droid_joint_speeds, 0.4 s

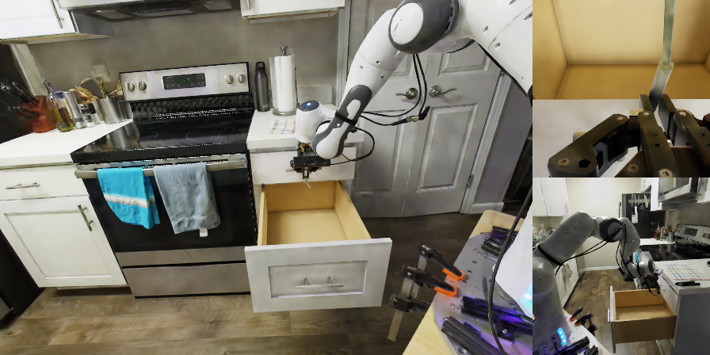R joints -16 50 5 -95 -44 160 71, 714 -159 -163, 26 -25 -93, 70 72 0, 13. Camera 68 607 326, 69 -58 -44, -67 -74 -7

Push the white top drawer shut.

[0.24, -0.17, -0.19, -0.39, -0.19, 0.21, 0.40, 1.00]
